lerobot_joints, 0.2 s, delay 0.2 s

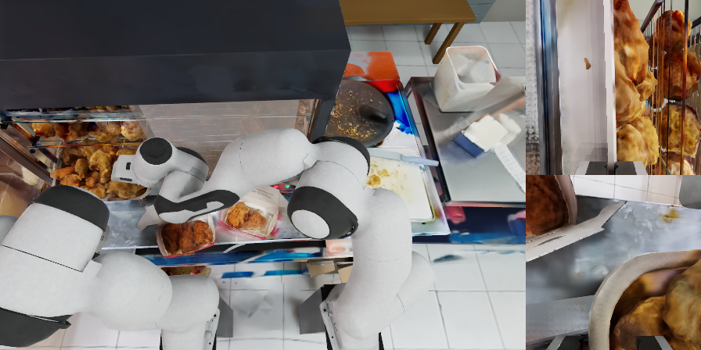R joints 31 29 31 -107 -24 155 -58, 356 363 229, 17 38 -91, -1 92 38, 28. L joints 2 0 69 -164 -104 94 120, 293 516 221, 100 -7 -1, 1 0 100, 4. Camera -82 33 1100, 46 -2 -89, -4 -100 1
{"right_j1.pos": 30.7, "right_j2.pos": 29.5, "right_j3.pos": 30.6, "right_j4.pos": -106.9, "right_j5.pos": -24.2, "right_j6.pos": 155.5, "right_j7.pos": -58.4, "right_grip.pos": 36, "left_j1.pos": 2.5, "left_j2.pos": 0.0, "left_j3.pos": 69.0, "left_j4.pos": -164.1, "left_j5.pos": -103.9, "left_j6.pos": 94.1, "left_j7.pos": 119.5, "left_grip.pos": 6}

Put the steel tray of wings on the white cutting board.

{"right_j1.pos": 30.2, "right_j2.pos": 29.4, "right_j3.pos": 30.9, "right_j4.pos": -107.7, "right_j5.pos": -23.9, "right_j6.pos": 155.4, "right_j7.pos": -58.9, "right_grip.pos": 36, "left_j1.pos": 2.5, "left_j2.pos": 0.0, "left_j3.pos": 69.0, "left_j4.pos": -164.1, "left_j5.pos": -103.9, "left_j6.pos": 94.0, "left_j7.pos": 119.5, "left_grip.pos": 0}
